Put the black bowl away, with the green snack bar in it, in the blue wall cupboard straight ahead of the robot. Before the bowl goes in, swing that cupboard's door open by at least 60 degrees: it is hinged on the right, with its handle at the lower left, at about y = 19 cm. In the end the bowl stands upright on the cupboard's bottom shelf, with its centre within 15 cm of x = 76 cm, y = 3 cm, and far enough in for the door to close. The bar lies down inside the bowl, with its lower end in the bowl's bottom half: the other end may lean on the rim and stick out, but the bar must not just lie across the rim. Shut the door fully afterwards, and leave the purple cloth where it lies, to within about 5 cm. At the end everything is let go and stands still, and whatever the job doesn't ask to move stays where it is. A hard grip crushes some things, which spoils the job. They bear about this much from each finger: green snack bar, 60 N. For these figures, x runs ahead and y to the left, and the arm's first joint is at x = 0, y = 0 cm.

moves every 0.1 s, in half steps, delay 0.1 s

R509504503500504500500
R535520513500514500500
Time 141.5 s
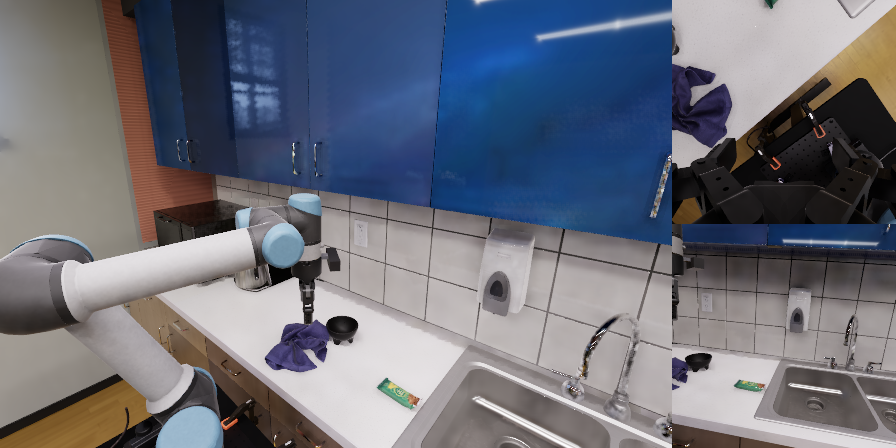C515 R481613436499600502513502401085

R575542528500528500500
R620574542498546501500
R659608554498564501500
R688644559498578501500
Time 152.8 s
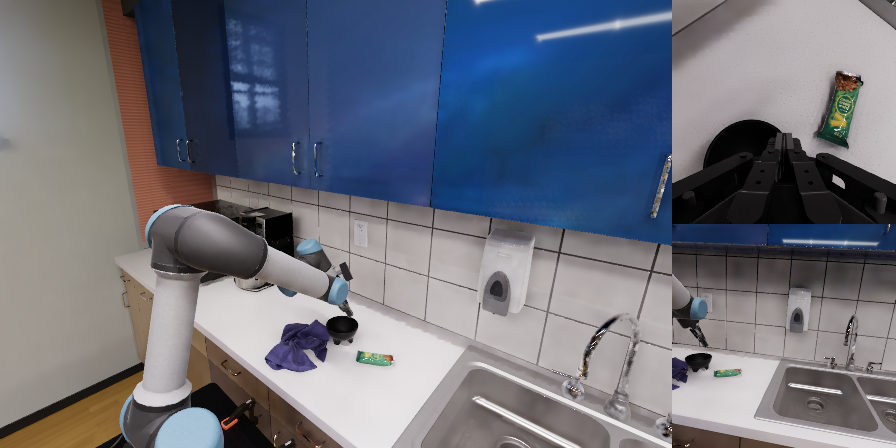C515 R513655505547588509514503401001

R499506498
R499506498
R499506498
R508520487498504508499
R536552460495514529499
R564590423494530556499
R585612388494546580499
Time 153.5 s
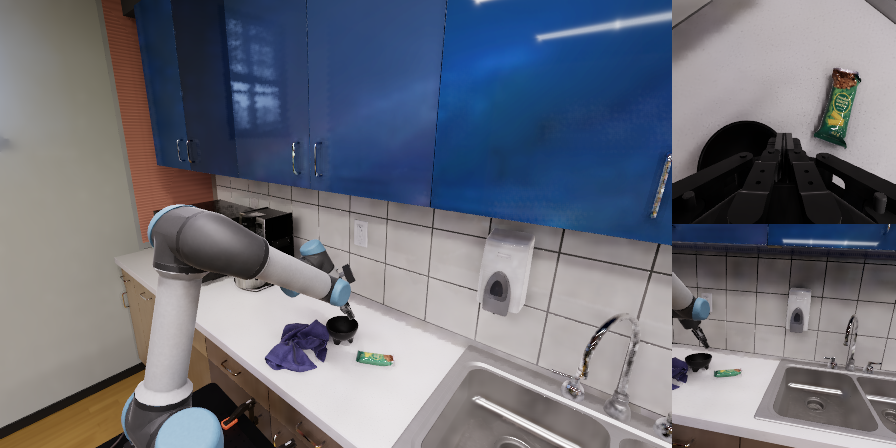C515 R517660501537593505508502400001

R587614372498554589499
R571592385499552579499
R548560416501538557499
R528534448501524535499
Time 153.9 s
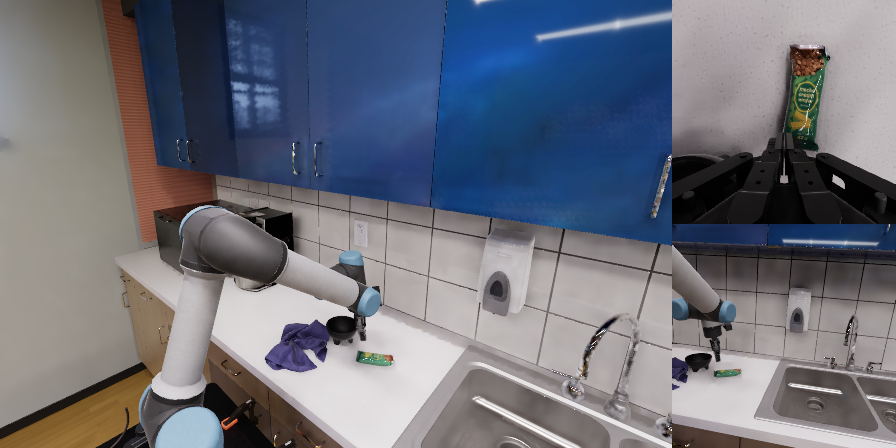C515 R525671488508600500488501401001

R514516474500514519499
R507508488501506509499
R504504495
hold
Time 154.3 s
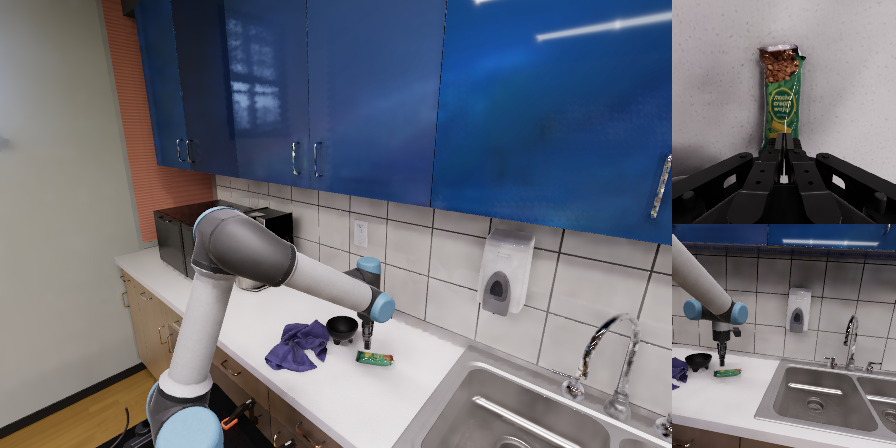C515 R526673484500600500483500401001

hold
hold
hold
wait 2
R507504503500500500540
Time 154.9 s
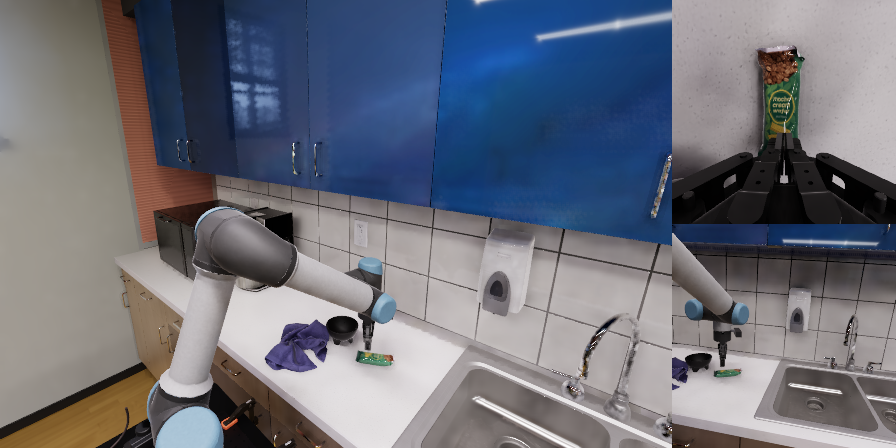C515 R527674484500600500483500402001

R514510503500500500540
R516520502500500500540
R516526499500500500540
R516528499500500500540
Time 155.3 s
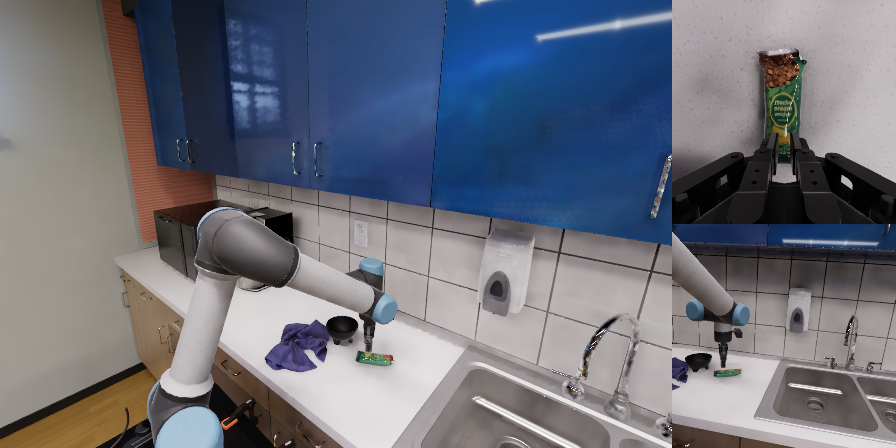C515 R528675485500600500483500401028

R513528499500500500536
R512528497500500500523
R511526498500500500523
R508522497500500500515
